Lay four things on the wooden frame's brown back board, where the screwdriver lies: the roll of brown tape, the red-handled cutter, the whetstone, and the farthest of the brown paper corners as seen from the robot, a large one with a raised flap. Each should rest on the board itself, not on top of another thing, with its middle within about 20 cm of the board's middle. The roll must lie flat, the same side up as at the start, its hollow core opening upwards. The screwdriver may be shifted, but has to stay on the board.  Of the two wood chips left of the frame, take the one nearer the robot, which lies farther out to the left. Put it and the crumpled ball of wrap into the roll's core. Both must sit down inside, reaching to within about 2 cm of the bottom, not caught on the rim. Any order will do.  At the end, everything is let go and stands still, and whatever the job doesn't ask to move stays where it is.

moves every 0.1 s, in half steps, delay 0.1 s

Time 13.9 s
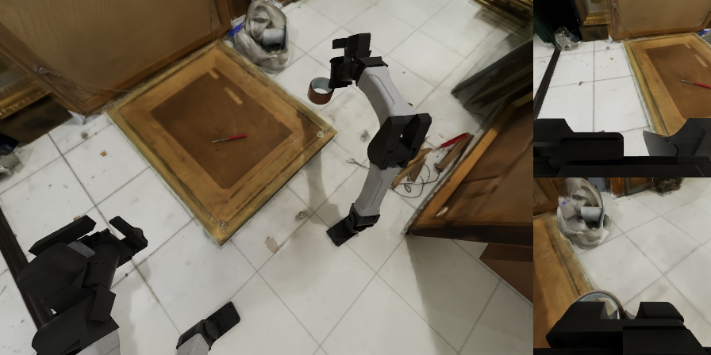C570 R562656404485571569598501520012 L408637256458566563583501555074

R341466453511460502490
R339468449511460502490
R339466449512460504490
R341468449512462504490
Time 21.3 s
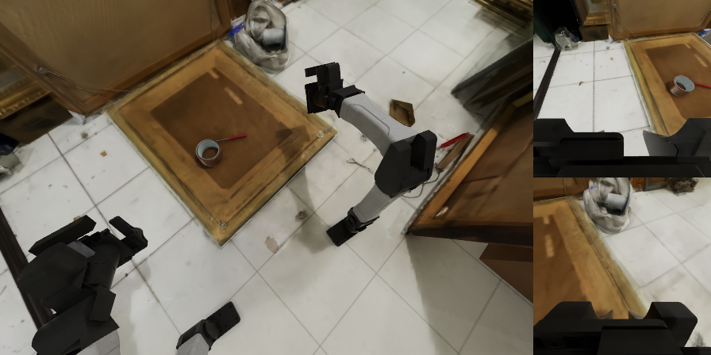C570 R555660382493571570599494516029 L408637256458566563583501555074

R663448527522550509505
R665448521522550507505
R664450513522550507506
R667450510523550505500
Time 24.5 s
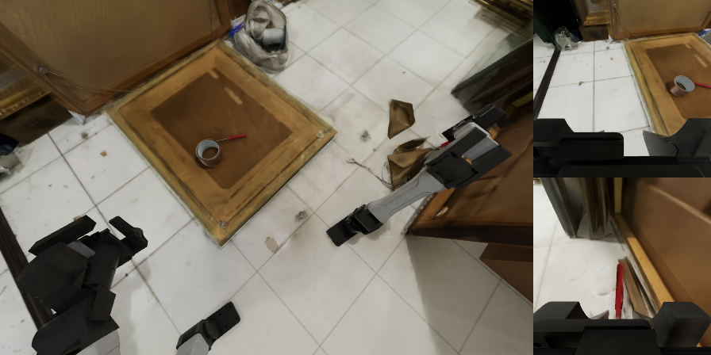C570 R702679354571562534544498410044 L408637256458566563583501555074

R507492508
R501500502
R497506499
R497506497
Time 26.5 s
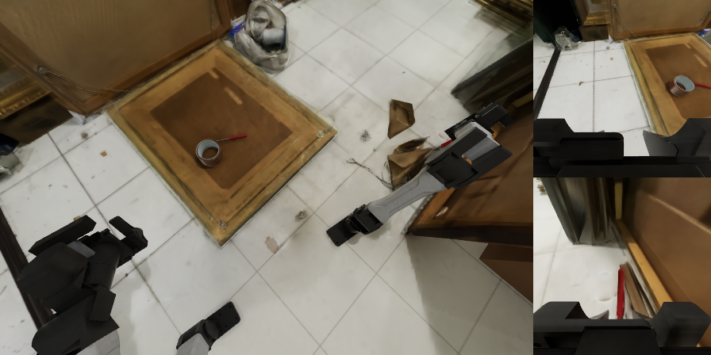C570 R703679355572561535544500410044 L408637256458566563583501555074

R521528518501502497493
R527522522504502494500
R532516525505502492500
R532510523507502491500
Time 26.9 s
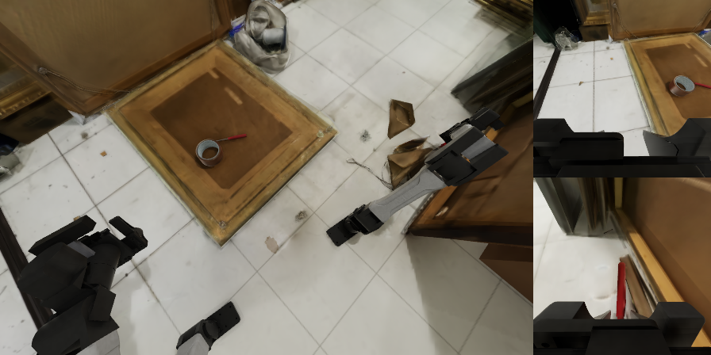C570 R704688356569564533544499410037 L408637256458566563583501555074

R533508522507502489500
R530504519507502489500
R527502516507502489500
R524496513505502492500
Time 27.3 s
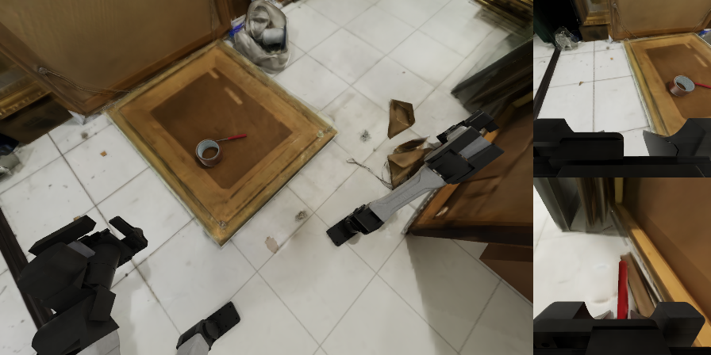C570 R706693357569564533544499410037 L408637256458566563583501555074

R524492513505502492500
R520492510504502492500
R518494508504502492500
R515492505504502492500
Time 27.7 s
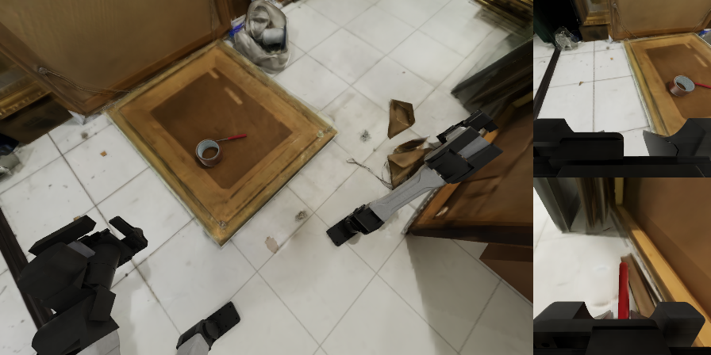C570 R707693358570563534544499410037 L408637256458566563583501555074

R515492505504502492500
R515494505504502494463
R514494503502502495463
R510494503502500495478
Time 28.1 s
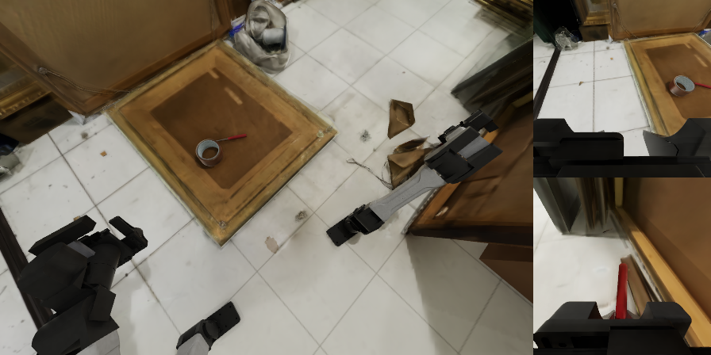C570 R708693359571562534543500410020 L408637256458566563583501555074

R507494502501500497484
R507494502501500497484
R504496501501500497484
R504496501
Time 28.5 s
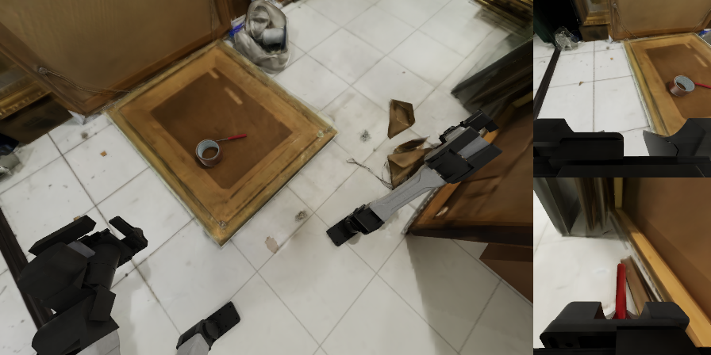C570 R708693359572561534543500410017 L408637256458566563583501555074

R503496501
R499480503
R498466505
R495434508
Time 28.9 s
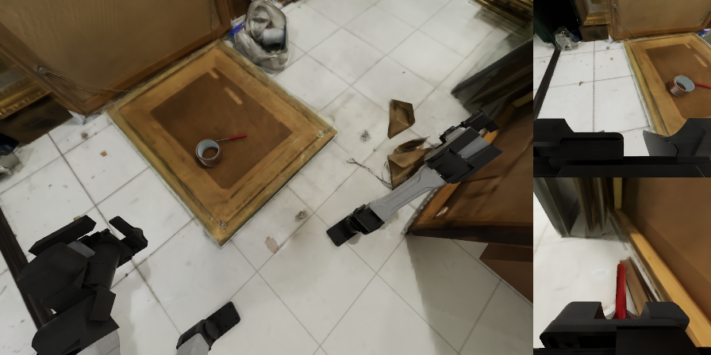C570 R709693359572560534543500410017 L408637256458566563583501555074

R491406512
R488372513
R485342512
R484360508
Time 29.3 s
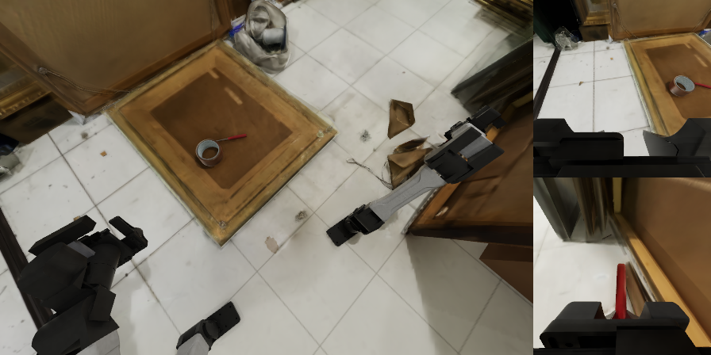C570 R710686360572562533542499409017 L408637256458566563583501555074

R479360507
R470372506
R468390505
R466396506
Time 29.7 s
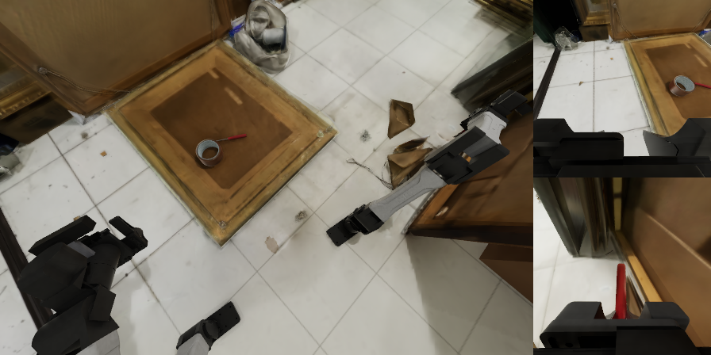C570 R712667361574559533542499409017 L408637256458566563583501555074

R467418501
R468434499
R469454496
R473462497
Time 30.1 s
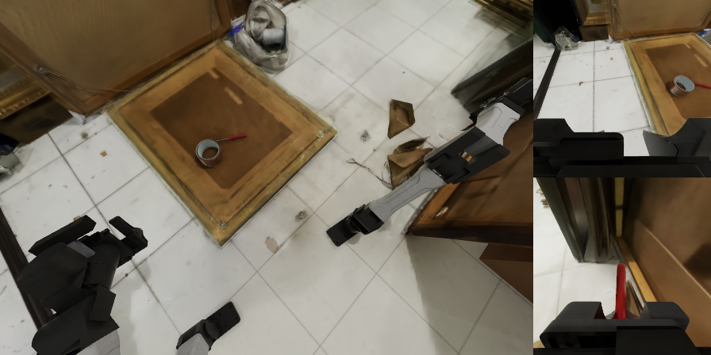C570 R711660362573559533542499409017 L408637256458566563583501555074

R475464501
R478460504
R481456505
R481456505
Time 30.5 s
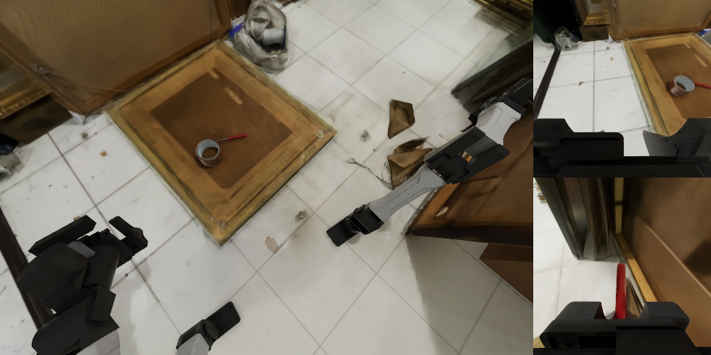C570 R710661361572562532542498409017 L408637256458566563583501555074

R483456506
R489458504
R496468501
R501488497
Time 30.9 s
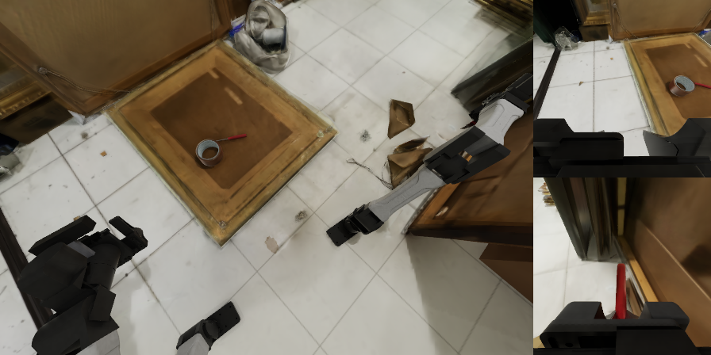C570 R707655362573560534543500410017 L408637256458566563583501555074

R503506497
R503516497
R503518497
R501516497
R501516497
R502516499
R500516500
R500516500
R500516500
R500516500
R500516500
R500514500
R500514500
R500514500
R500512500
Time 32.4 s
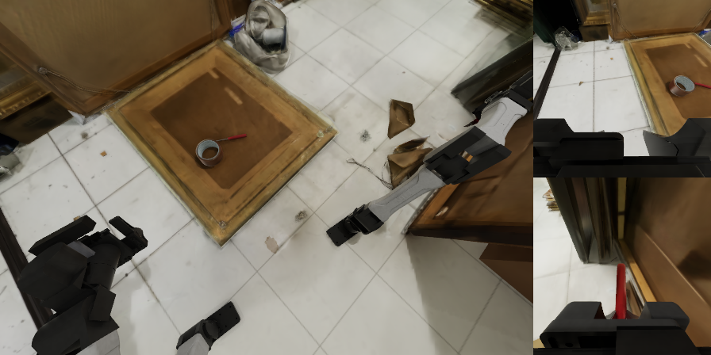C570 R708654362573559534543500410017 L408637256458566563583501555074

R500508500
hold
hold
hold
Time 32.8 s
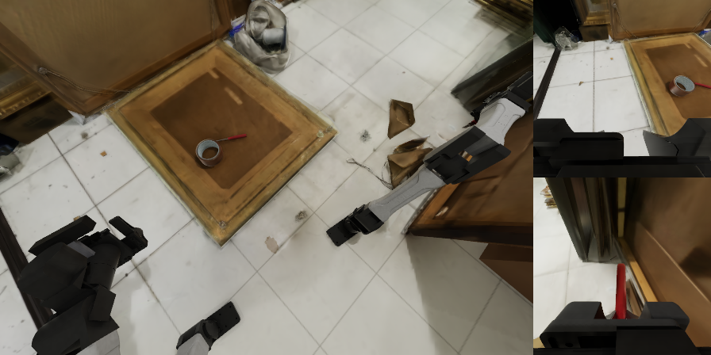C570 R707656362572560534543500410017 L408637256458566563583501555074

hold
R486494509500494500490
R471492519500488500490
R440486539500476500490
R408472563501464497490
R372442588506448494490
R353410604513436489490
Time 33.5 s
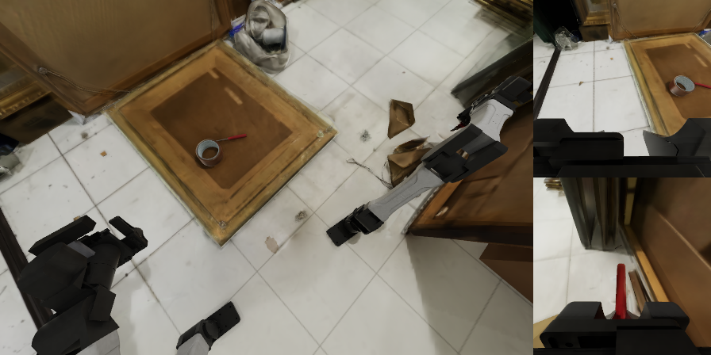C570 R698664365565567535550497413017 L408637256458566563583501555074

R342394604519430487490
R341398596521428486490
R338416582517428489490
R335434572516428490490
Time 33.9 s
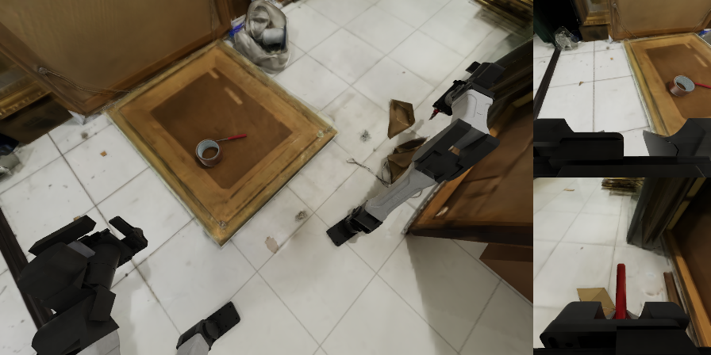C570 R673658380549566557576500435017 L408637256458566563583501555074

R327446562512428493490
R320450554512426493490
R317448547514424493490
R316446539517424494490
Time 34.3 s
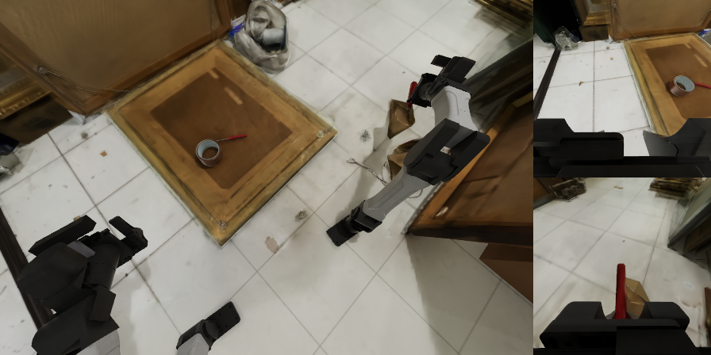C570 R641658390522567571595502469017 L408637256458566563583501555074

R317446530517424494490
R318448525518424496490
R314454516518424496490
R311460506516422498490
